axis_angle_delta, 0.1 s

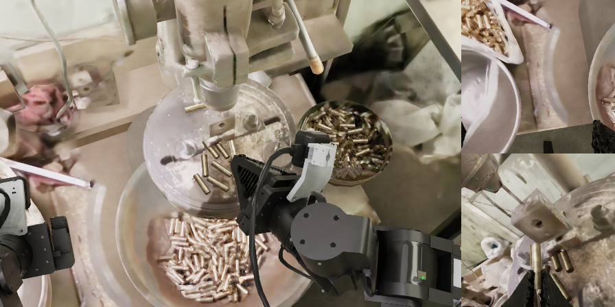R 274 51 438, 89 40 -23, 16 -72 -67, 7. L 276 358 312, 48 2 -88, 0 -100 -2, 94. Camera 13 120 1042, 42 -9 -90, -21 -98 0

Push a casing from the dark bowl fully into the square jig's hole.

right position: 0.1 0.0 0.6; rotation: 0.95 -0.32 -0.05 1.6; gripper: 0.0
left position: 0.0 0.0 0.0
